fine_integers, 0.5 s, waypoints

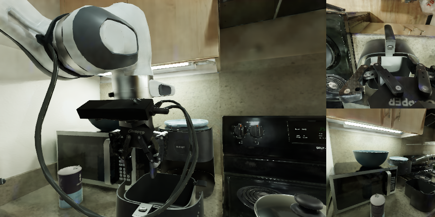R 327 -82 242, 14 1 -99, -5 100 1, 60. Camera 10 -272 391, 92 38 -1, 38 -92 -2
32721,-8218,24164,-737,29949,168,5987

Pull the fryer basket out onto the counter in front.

32523,-8017,24562,-789,30024,63,5972
